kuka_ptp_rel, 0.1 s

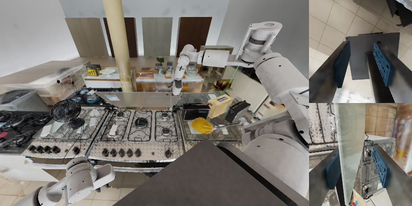R joints 26 53 -26 -70 86 73 -25, 575 -537 353, 43 -25 -87, 73 -47 50, 36. L joints 35 97 -11 -87 -49 102 -81, 343 106 88, 8 1 -100, -9 -100 -2, 30. Torso joints 368. Base. Head -33 37. Camera 45 -31 771, 68 -43 -59, -53 -85 0

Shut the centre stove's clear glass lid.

R: PTP_REL {A1 0.21, A2 -0.11, A3 -0.25, A4 -1.33, A5 -0.24, A6 0.07, A7 1.72}
R: GRIP(43.3)
L: GRIP(29.9)
